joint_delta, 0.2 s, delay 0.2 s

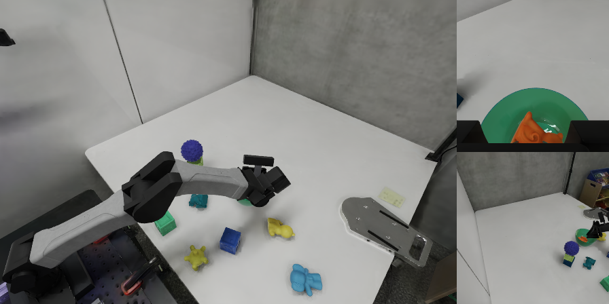R joints -23 162 131 -29 -54 -48, 589 -118 84, 59 63 -51, 69 -72 -9, 29. Camera 168 -418 741, 52 50 -69, 70 -71 1

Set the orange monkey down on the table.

R535554579495533539502
